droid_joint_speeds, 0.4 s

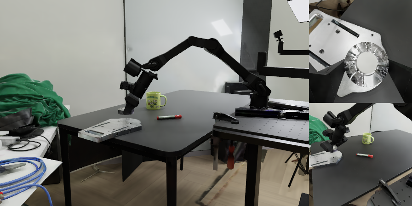R joints 33 141 109 -25 1 1, 494 324 74, 45 28 -85, 54 -84 0, 68. Camera -250 1165 335, 56 -80 -20, -82 -57 0

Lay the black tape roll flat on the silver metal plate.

[0.16, 0.46, 0.59, -0.13, -0.02, -0.02, 0.27]
